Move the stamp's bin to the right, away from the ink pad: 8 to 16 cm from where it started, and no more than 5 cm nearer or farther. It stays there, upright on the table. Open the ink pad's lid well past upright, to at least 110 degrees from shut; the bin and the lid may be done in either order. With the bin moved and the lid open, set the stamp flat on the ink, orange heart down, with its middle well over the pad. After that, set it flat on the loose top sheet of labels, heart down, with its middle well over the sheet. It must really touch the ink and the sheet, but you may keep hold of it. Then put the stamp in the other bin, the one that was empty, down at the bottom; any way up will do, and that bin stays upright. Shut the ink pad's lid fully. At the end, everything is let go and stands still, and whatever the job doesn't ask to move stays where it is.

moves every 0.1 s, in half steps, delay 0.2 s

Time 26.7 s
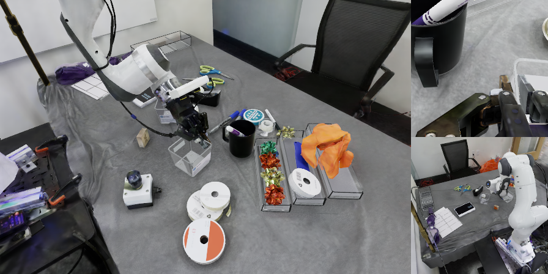C543 R496640385554564445437488424023e401503388

R501490504
R499492504
R497494503
R496494501
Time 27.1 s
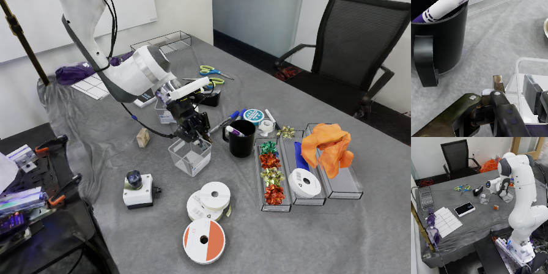C543 R496640386554564445437488424027e401503388

R496494501
R496494499
R496494499
R489472506
R479448512
R471428518
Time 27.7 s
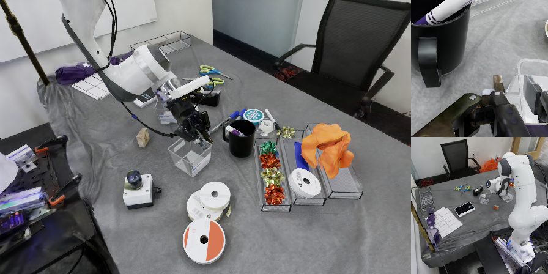C543 R497639386554564445437488423027e400502388

R463414520
R457422519502508500500
R454434514504514501500
R451462508507526497511
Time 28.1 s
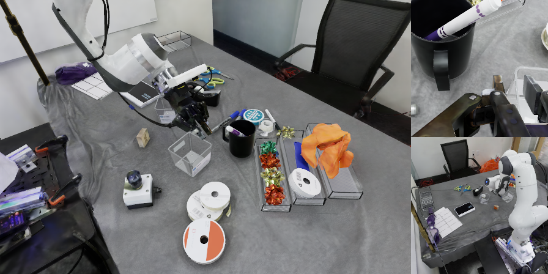C543 R495629391555563446436491424027e396497387

R450484503511536496511
R452500504514544493517
R454510504517548489508
R457510507517550487515
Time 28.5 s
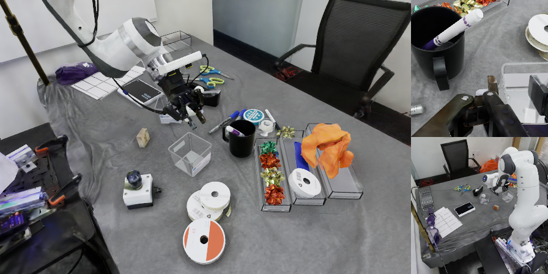C543 R489624392549565442426496433039e392492386

R463510510519550488507
R467510511520550486513
R469510512518552485507
R469512512518552485512
